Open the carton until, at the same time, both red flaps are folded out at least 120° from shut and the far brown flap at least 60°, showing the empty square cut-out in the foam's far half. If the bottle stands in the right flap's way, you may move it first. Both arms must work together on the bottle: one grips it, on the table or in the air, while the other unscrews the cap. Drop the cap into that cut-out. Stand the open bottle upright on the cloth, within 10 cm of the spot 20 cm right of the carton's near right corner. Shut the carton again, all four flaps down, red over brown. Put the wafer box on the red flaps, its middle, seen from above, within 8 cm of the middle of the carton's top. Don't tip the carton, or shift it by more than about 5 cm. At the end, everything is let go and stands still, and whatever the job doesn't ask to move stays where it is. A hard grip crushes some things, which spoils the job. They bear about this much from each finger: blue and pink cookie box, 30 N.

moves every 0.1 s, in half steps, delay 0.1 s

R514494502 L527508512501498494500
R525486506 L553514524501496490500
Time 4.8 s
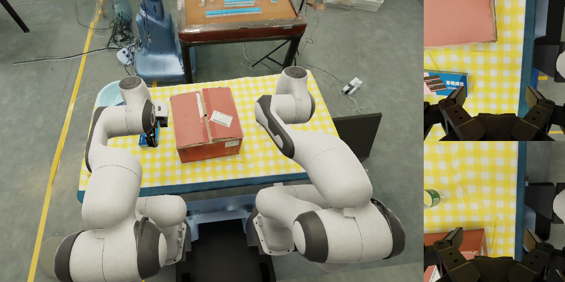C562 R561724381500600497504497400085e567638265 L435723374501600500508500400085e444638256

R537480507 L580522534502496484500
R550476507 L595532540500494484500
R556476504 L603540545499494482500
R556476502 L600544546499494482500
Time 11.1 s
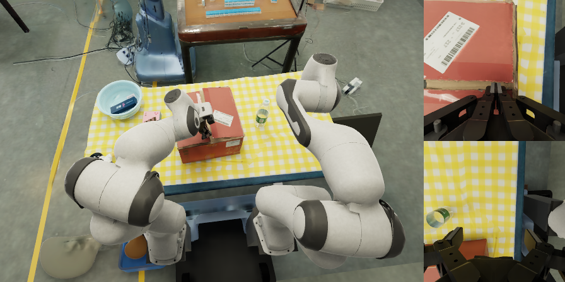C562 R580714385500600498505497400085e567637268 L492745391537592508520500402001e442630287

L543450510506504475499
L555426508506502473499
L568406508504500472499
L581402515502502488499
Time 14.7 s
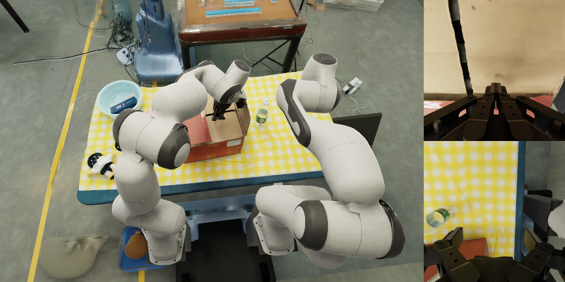C562 R580714385500600497505497400085e567637268 L497746412467594492520499402001e456638325

L484522514501500510499
L484522512501500508499
L488520512501500508499
L490518511501500508499
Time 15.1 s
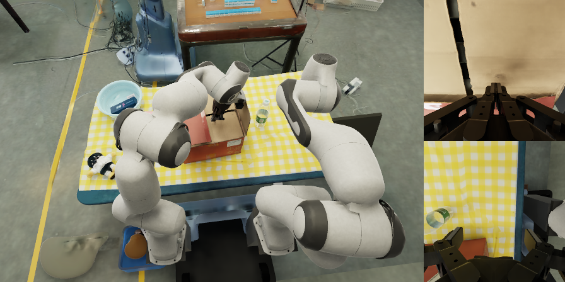C562 R580714385500600497505497400085e567637268 L496747412466594492521499402001e456639326

L490514511501500508499
L492512513501500508499
L492512513503500508499
L492512513503502507499
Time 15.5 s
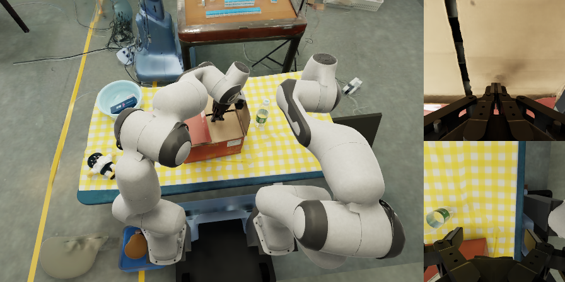C562 R580714385500600497505497400085e567637268 L496748412466594491521499402001e456639327

L494510511
L497508508
L499502508
L501500506
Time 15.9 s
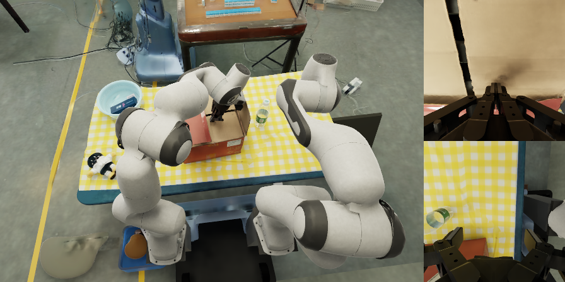C562 R580714385500600497505497400085e567637268 L494750413463593492520500402001e457639328

L501498504
hold
hold
hold
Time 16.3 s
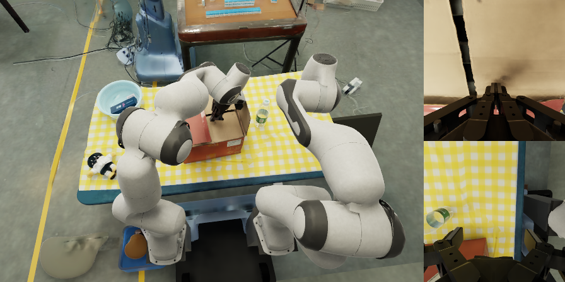C562 R580714385500600498505497400085e567637268 L495750414463593493520500402001e457640328

hold
L491502495500500502499
L481506491497500504499
L471506490497500506499
L462508485497500508499
L464506483497500510499
L468502481497500510499
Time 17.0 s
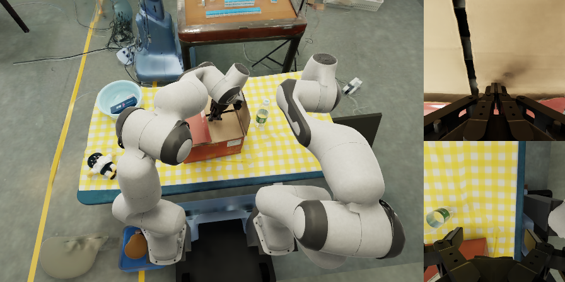C562 R580714385500600498505497400085e567637268 L493750414462592493520501402001e457640328

L468496481497498510499
L471488480497498510499
L471476480496498512499
L473462480496500514499
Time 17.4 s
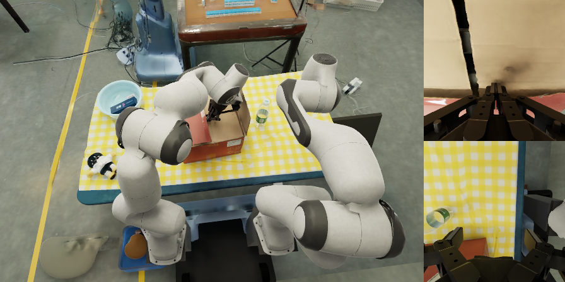C562 R580714385500600498505497400085e567637268 L490750414459591492520501402001e457640328

L467446479493500519499
L461434478493498521499
L443412476493498521499
L429394474495498522499
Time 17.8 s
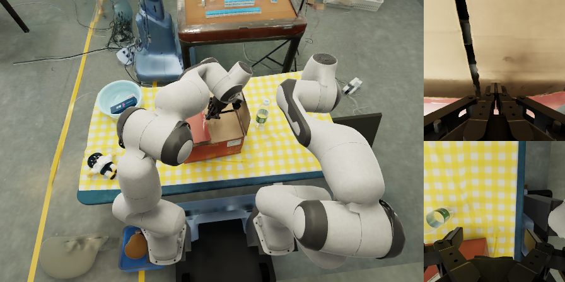C562 R580714385500600498505497400085e567637268 L488744413453588491520501402001e457639327

L409388469497498504499
L398388465502502486499
L385398459504502472499
L374410448503502464499
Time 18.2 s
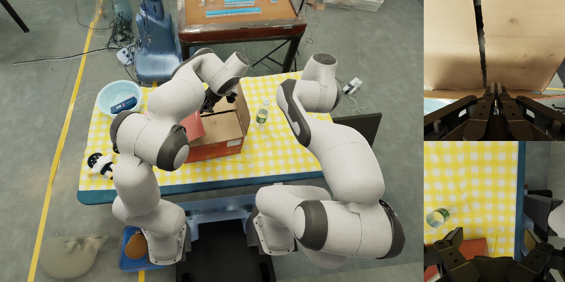C562 R580714385500600498505497400085e567637268 L479731413450586491521502402001e454636321

L379436443506502460499
L389456440505502462499
L411476443505502466499
L425494445504502470499
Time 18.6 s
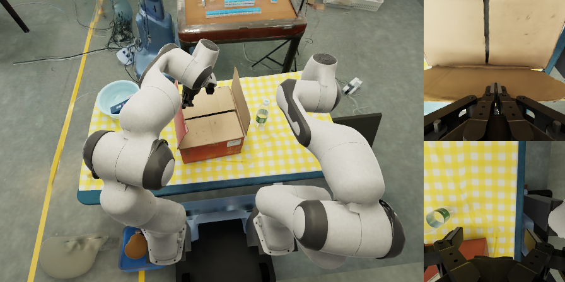C562 R580714385500600498505497400085e567637268 L458718410466594493522500402001e445631304

L432504450506504471499
L447512458506504471514
L458514466506504471500
L504516482506502471517
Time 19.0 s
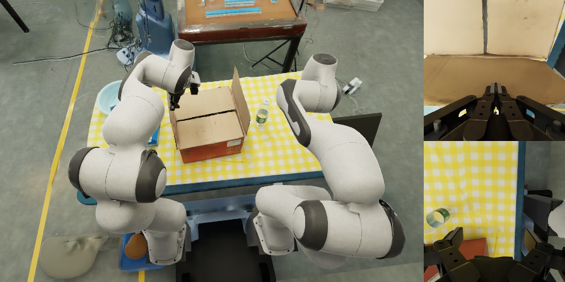C562 R580714385500600498505497400085e567637268 L450718408475597495522500402007e442630296

L546520500506502471505
L579522513506502473500
L569520512503504478500
L576524519503504480515
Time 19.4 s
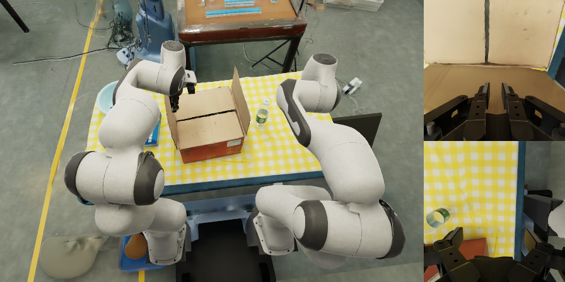C562 R580714385500600498505497400085e567637268 L453720409487599498522501402018e441630295

L581528528501504478515
L592528537503502476514
L574524533501502480500
L576522537501502480516
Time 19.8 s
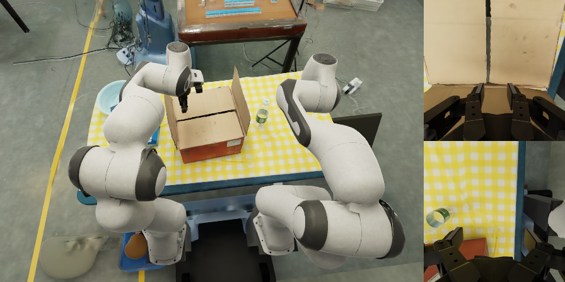C562 R580714385500600498505497400085e567637268 L465723413496600501521501402033e443630299

L581522540501502478516
L591522545503500476515
L574518537503502480500
L576518537501502478516
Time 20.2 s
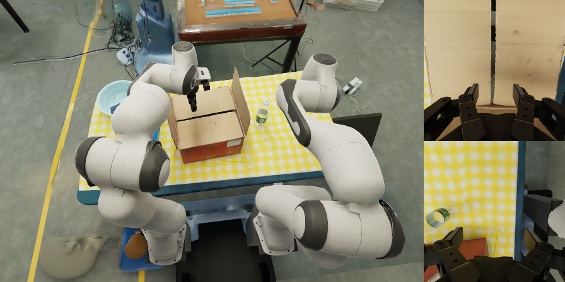C562 R580714385500600498505497400085e567637268 L476726418504600502521501402049e444631305

L581518540501502478516
L589518545504502474515
L574516537503502480500
L576520537503502478515
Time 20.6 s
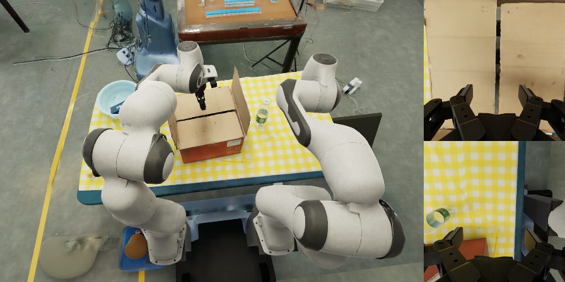C562 R580714385500600498505497400085e567637268 L486729424512599504522501402065e446632311

L579522539503502478515
L589522545504502474514
L572518536503502480500
L570528536504504482505
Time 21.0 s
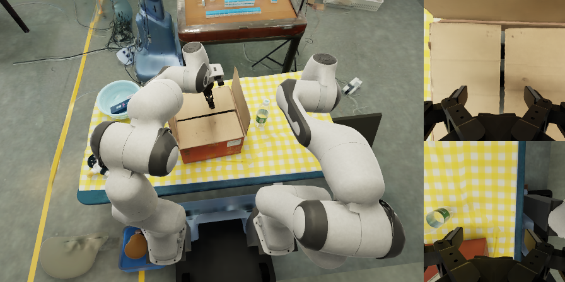C562 R580714385500600498505497400085e567637268 L496732429520598505522501402080e449634317

L572536536508504483505
L579544539512502484500
L563536529510502487500
L561542527510502487500
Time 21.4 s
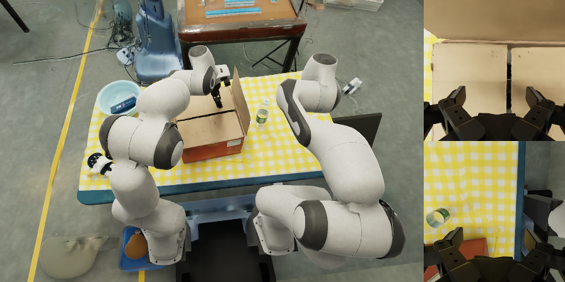C562 R580714385500600498505497400085e567637268 L504737433524597509521504402085e451636322

L557544524512502488500
L555544526512502490500
L550542521512502490500
L538532515507502491500
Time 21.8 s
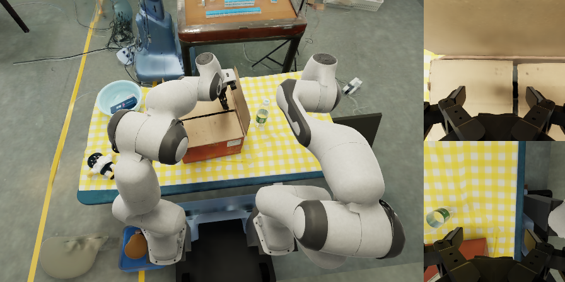C562 R580714385500600498505497400085e567637268 L512744436527595514520509402085e454639327

L528526514507500491500
L522520513505500493500
L518516513505500493500
L517516510505500493500
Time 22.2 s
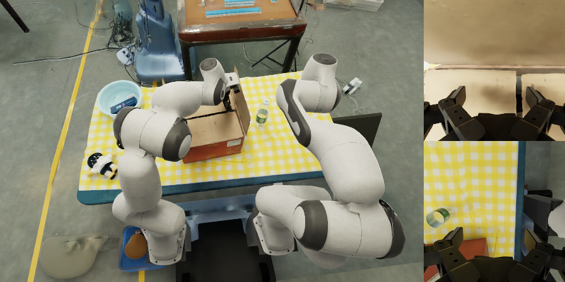C562 R580714385500600498505497400085e567637268 L516749438528594517520511403085e456641330

L515510508503500492500
L513512508503500492500
L511512506501500494500
L511514508503500494500
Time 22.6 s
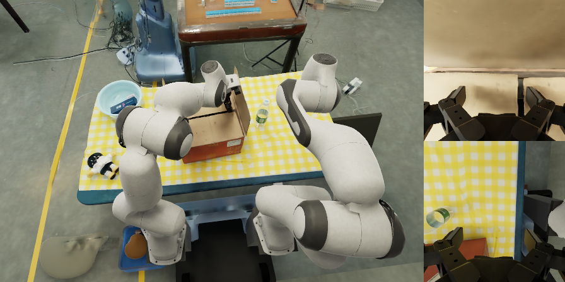C562 R580714385500600498505497400085e567637268 L517751438528594518521512403085e456641332

L511512508501500494500
L509506507503500494500
L507504507501500494500
L507504507501500494500
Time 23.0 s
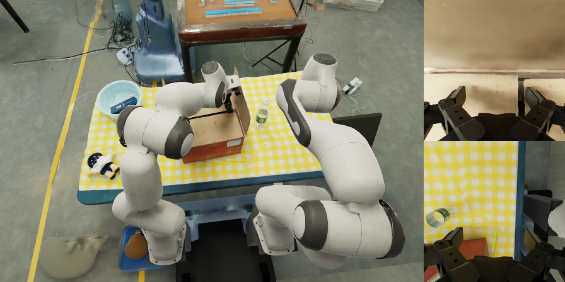C562 R580714385500600498505497400085e567637268 L518752438528594518521512403085e457642332

L507504507501500494500
L507504505501500494500
L507504505
L505504505
L503504505
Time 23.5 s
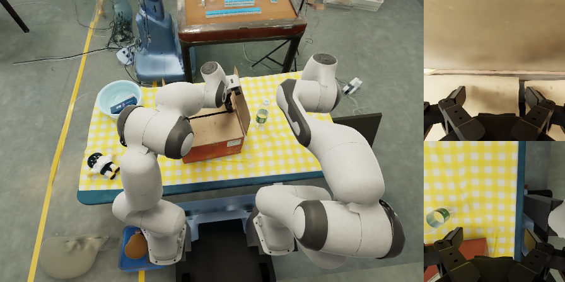C562 R580714385500600498505497400085e567637268 L519753439530594518521512403085e457642333

L501504504
hold
hold
hold
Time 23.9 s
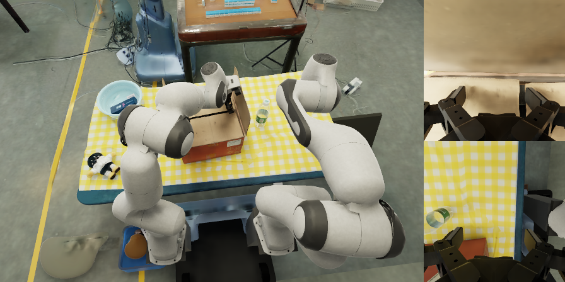C562 R580714385500600498505497400085e567637268 L519753439531593518521512403085e457643333

L496498501
L496498501
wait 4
L495500503
L495500507
L494502513
L494504515
L494506515
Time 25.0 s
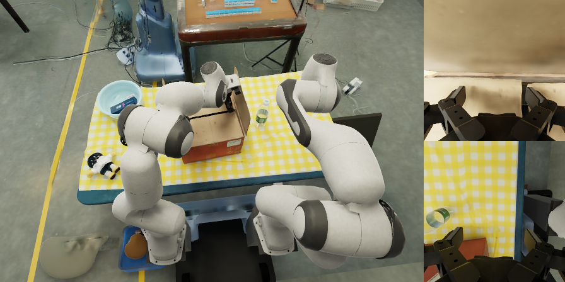C562 R580714385500600498505498400085e567637268 L519752440531593519521512403085e457643333

L494510513
L497504510502502502500
L495496507504502503500
L495484507510502503500
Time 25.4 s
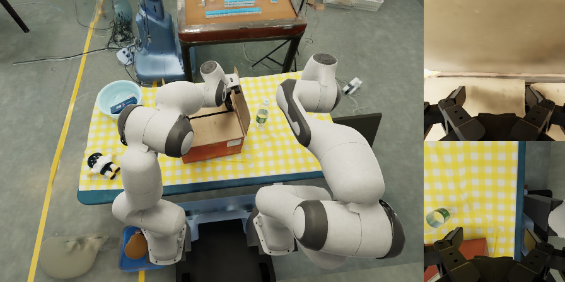C562 R580714385500600498505498400085e567637268 L519752441531593519521513403085e457643334

L495474509514500504500
L495458509522500505500
L493444507527500508500
L492430503531500510500
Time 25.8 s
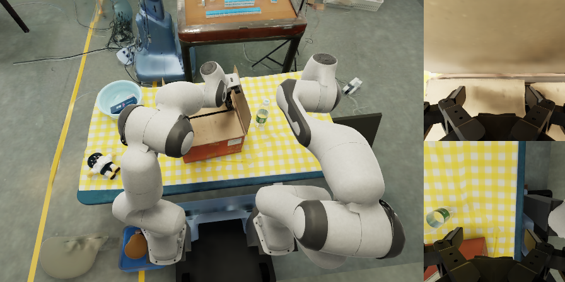C562 R580714385500600498505498400085e567637268 L519751443531592523520517404085e457643333

L490416497535498511500
L488406496539496510500
L485402494541496510500
L481402505535496507500
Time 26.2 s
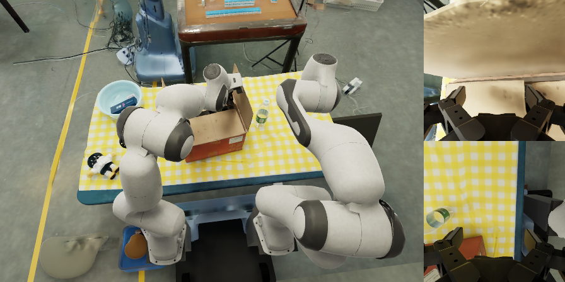C562 R580714385500600498505497400085e567637268 L520744445528588538517534408085e457641330

L477404519529494506500
L461408531519494507500
L446414539513492508500
L451430529507494507500
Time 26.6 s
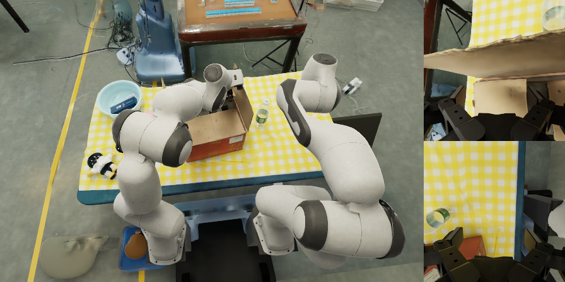C562 R580714385500600498505497400085e567637268 L517732450525582551517548414085e456638326

L444436526501492508500
L438440524496494512500
L436442523494494513500
L427442530496494514500
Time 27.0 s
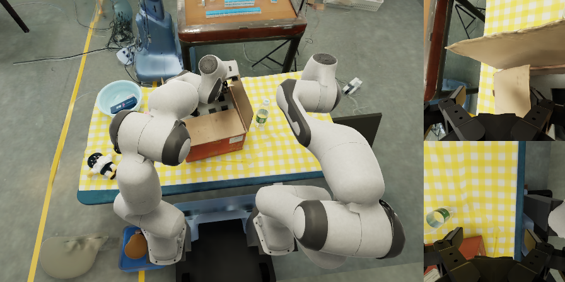C562 R580714385500600498505498400085e567637268 L509725459521582554519551416085e455638326

L425444534496494514500
L429450532496494514500
L433460533494494513500
L438466536494494513500
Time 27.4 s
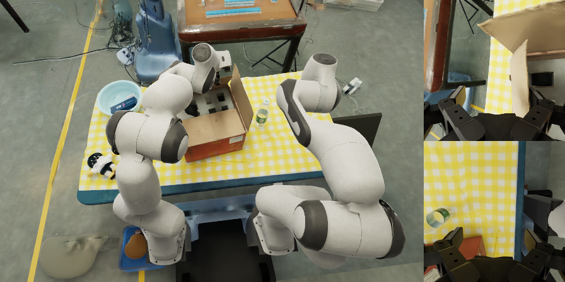C562 R580714385500600498505498400085e567637268 L499719465516583554519551416085e453638327

L444476537494496513500
L448482539496496512500
L451482521494500513500
L449478501492504513500
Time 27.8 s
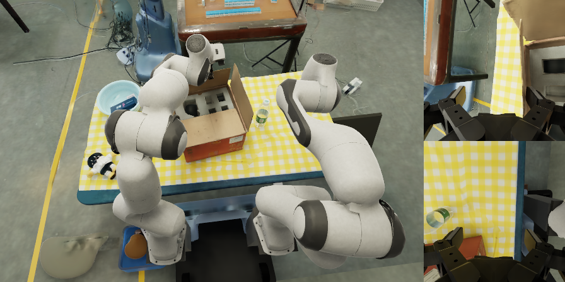C562 R580714385500600498505498400085e567637268 L492716470513584553518551416085e452639328

L452468465488512514500
L455458433486516514500
L459448405484520514500
L471448407487516508500
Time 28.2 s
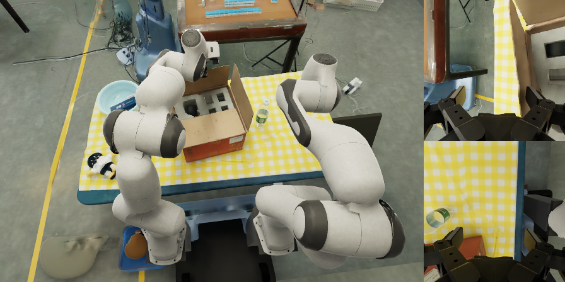C562 R580714385500600498505498400085e567637268 L485715470510586549509549413085e451639328

R482490514498510500500 L469450391485518508500
R462482529498520502500 L466456380483520508500
R445474543497528504500 L460460371480522509500
R452474542496522501500 L465466388485516506500
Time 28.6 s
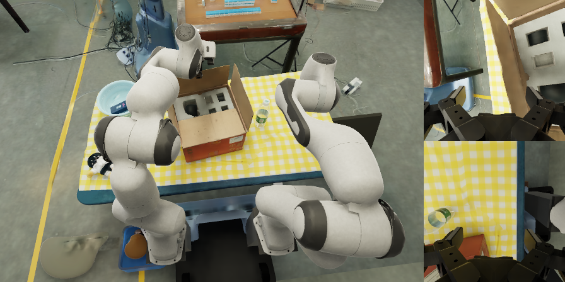C562 R576713386499600498497498400085e567637269 L481709460510590542496543410085e448635320

R451472550494524501500 L462470386485518506500
R448472551493526503500 L456478383485522504500
R440470556491530505500 L449484374483526506500
R453474544492522503500 L459486393485520504500
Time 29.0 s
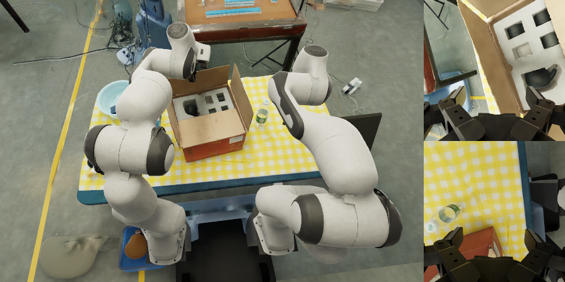C562 R570710392497600499486499401085e566635272 L476706451511592537485538409085e445632313

R451476544490524503500 L453488390486520502500
R449478545492526503500 L451490386486524502500
R441476548491530505500 L444494379483528504500
R452480540492522503500 L454494395486520502500
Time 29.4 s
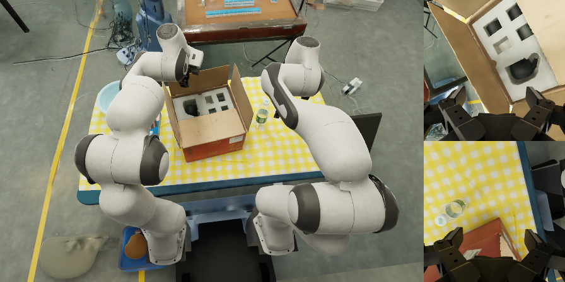C562 R561707399494600499471498404085e565633279 L469706440513595529471531410085e442631305

R450484541492524503500 L453494390486520500500
R447488545491526505500 L453494386486524500500
R438490550491530505500 L447496377484528502500
R452492542491522505500 L458496395488520500500
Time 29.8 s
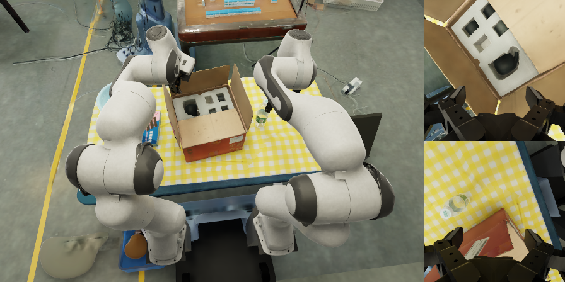C562 R555706403492600499460496408085e564632284 L463706431513596523460526412085e440630299

R449496545492522503500 L457494391488522500500
R445498549491526505500 L455496387486524500500
R440500552493528505500 L452498380484526502500
R449500547495522503500 L458496395488520500500
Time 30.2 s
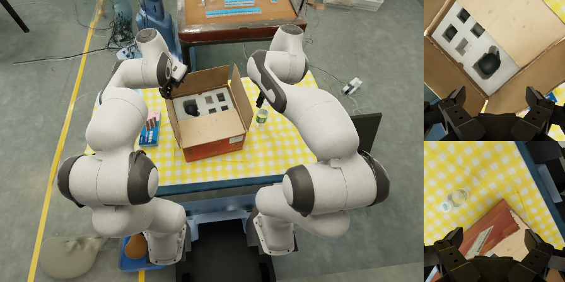C562 R547706408490599497449493414085e563631290 L456707422514598516449521417085e437630293

R453500546495520503500 L461496402490518503500
R460500541495518503500 L466496408490516503500
R462498537495516503500 L468498413490516503500
R467498534498514502500 L467498419491514505500
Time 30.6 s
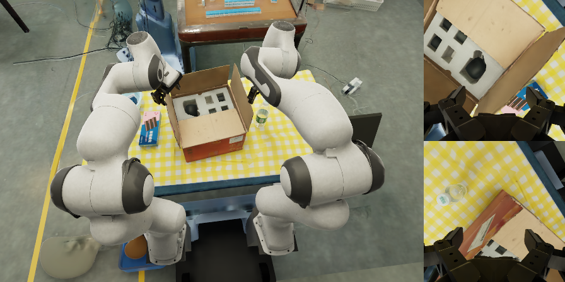C562 R541706413488599497440491420085e562630296 L452707413516598510441518421085e436630288

R469498532498512502500 L468498427491512505500
R474498529498510502500 L471498431493508505500
R476496525498508502500 L475498434493508505500
R479496523498506502500 L477498436493506505500
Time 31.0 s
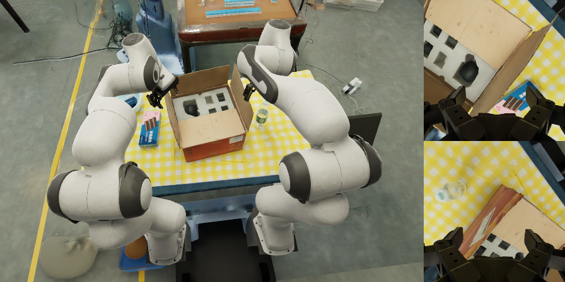C562 R538707416488599497436490424085e562630299 L449707409516599507436516425085e435630285

R479496523498506502500 L477498436493506505500
R477498523498506502500 L477498436493506503500
R479498521498506502500 L478498440493504503500
R483498518 L481498447495502503500
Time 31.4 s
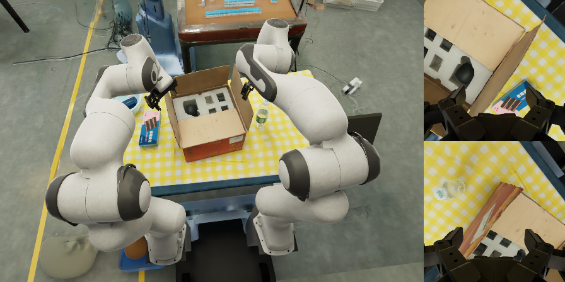C562 R536707417487599498433490426085e562630300 L447707407515599505433514427085e434630284

R488498514 L485498451
R490496513 L487498452
R490496513 L488498454
R490496511 L488496454
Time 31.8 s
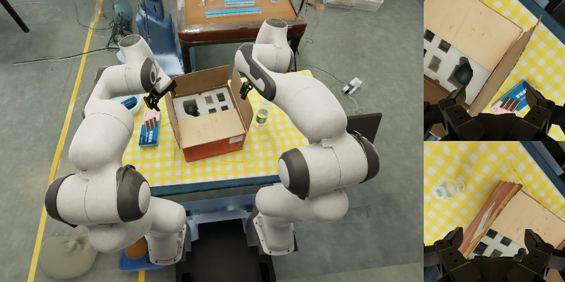C562 R535707418487599498432489427085e562630302 L446707405515599504433513427085e434631282

R493498507 L491494460
R497500504 L494490471
L498490484
R503500496 L503494494
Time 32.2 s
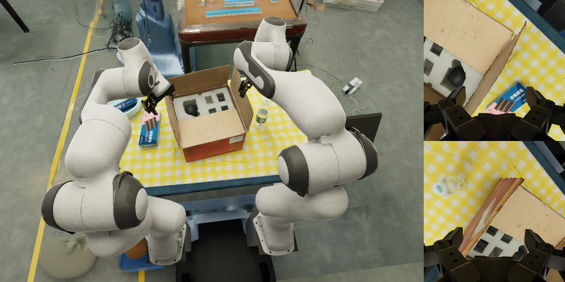C562 R534707420486599497432489427085e562630303 L445707400514599503432512428085e433631279

R503498494 L506498503
R503498494 L507502507
R503498494 L505504509
R503498494 L501504508
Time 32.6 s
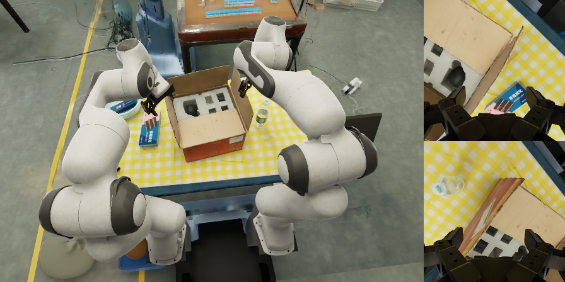C562 R534707420486599497432488427085e562630304 L445706399514599504433512427085e432632277

R503498496 L499504508
R503498496 L497504510
R503498496 L499504508
R502498498 L499504508
R502498498 L499502508
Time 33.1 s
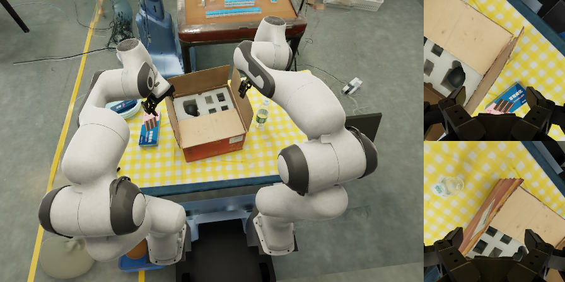C562 R534707419486599497432488427085e562630304 L445706399514599503433512427085e432632277

R502498498 L499500508
R502498498 L499498508
R502498498 L499496508
R502498498 L499496508
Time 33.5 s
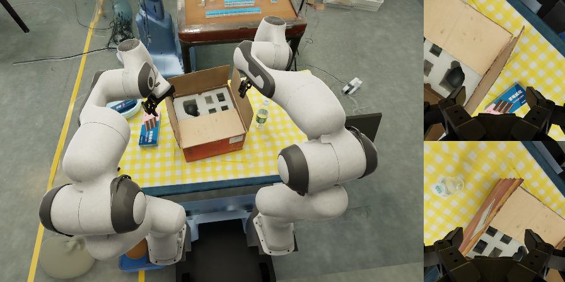C562 R534707419486599497432488427085e562630304 L445707399514599503433511427085e432631278

L499496506
hold
hold
hold
